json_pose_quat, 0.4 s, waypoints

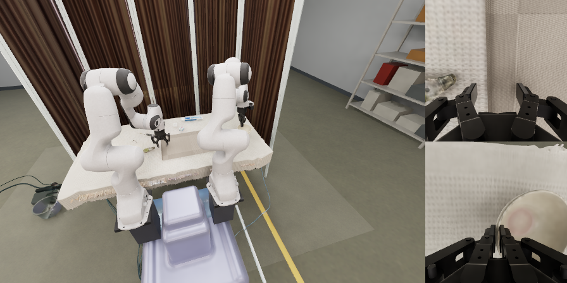R 472 -562 85, -19 -1 -98, -98 0 19, 5. L 449 85 28, -1 1 -100, 1 -100 -1, 54. Camera -645 -38 874, 76 -19 -62, -25 -97 -1
{"right": {"position": [0.472, -0.562, 0.085], "rotation": [0.071, 0.704, -0.704, -0.065], "gripper": 0.005}, "left": {"position": [0.449, 0.085, 0.028], "rotation": [0.004, -1.000, -0.006, 0.004], "gripper": 0.054}}

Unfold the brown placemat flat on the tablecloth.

{"right": {"position": [0.475, -0.396, 0.105], "rotation": [0.067, 0.704, -0.703, -0.070], "gripper": 0.000}, "left": {"position": [0.447, 0.096, 0.110], "rotation": [0.002, -1.000, 0.003, 0.004], "gripper": 0.061}}
